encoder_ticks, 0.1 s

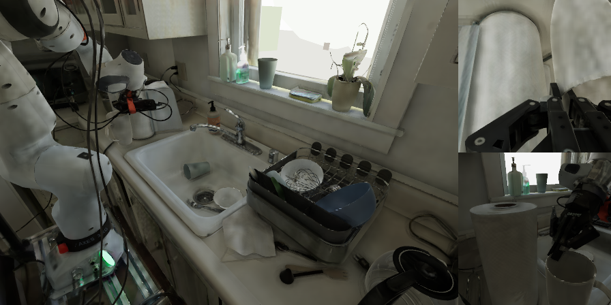R joints 36 -9 13 -141 62 151 -81, 335 448 174, 2 63 -78, -99 14 9, 6. Camera 4 -594 577, 58 61 -54, 73 -69 -1
2457,1945,2194,440,2749,3764,1125,6

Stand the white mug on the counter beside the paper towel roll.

2459,1944,2191,438,2750,3763,1120,0
